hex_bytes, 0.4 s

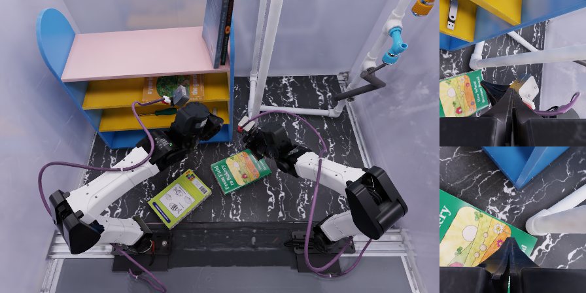R 82 850 501, -58 55 60, 62 -19 76, 0. L -19 655 479, 31 42 85, 67 -73 11, 0. Camera 963, -2 86 51, 100 3 0

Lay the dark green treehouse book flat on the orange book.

4B0A225A19F17ADDF8FFF4883D5854A3657E94EFFF
